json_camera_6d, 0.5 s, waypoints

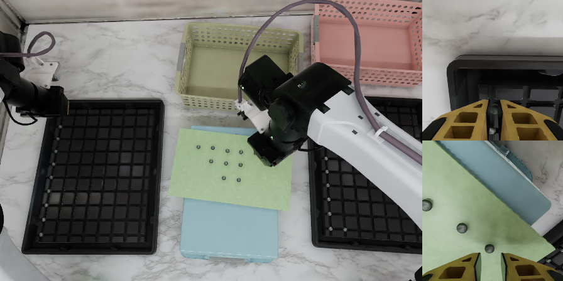R 125 23 605, 1 33 94, 80 -57 19, 18. L -372 -76 720, 1 12 99, 100 0 -1, 7. Camera 694, -1 -32 -95
{"right": {"position": [0.125, 0.023, 0.605], "rotation": [-0.597, -0.755, 0.272, 0.802, -0.567, 0.185], "gripper": 0.018}, "left": {"position": [-0.372, -0.076, 0.720], "rotation": [0.002, -0.993, 0.115, 1.000, 0.001, -0.012], "gripper": 0.007}}

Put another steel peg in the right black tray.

{"right": {"position": [0.125, 0.029, 0.616], "rotation": [-0.587, -0.761, 0.275, 0.809, -0.560, 0.179], "gripper": 0.017}, "left": {"position": [-0.374, -0.071, 0.726], "rotation": [0.009, -0.992, 0.123, 1.000, 0.007, -0.015], "gripper": 0.002}}
